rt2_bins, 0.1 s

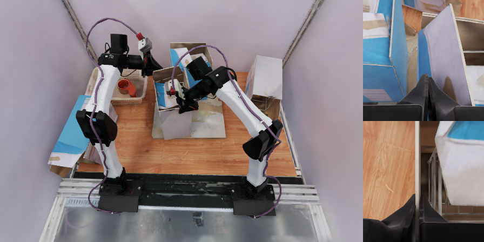R 266 30 287, -14 73 -67, 97 22 4, 3. L 433 112 352, 16 -96 -21, -98 -17 4, 0. Camera -175 -3 952, 51 3 -86, 3 -100 -2

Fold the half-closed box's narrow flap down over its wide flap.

0 128 128 128 128 128 128 255 123 125 124 137 129 129 255
